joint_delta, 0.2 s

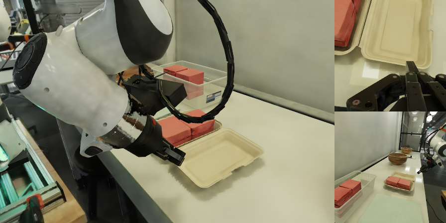R joints -99 18 37 -143 87 156 30, 296 -398 91, 64 -4 -77, 1 -100 6, 0. Camera 25 -689 409, 58 68 -45, 75 -66 -5

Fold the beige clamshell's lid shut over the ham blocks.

R493501501498554510509499
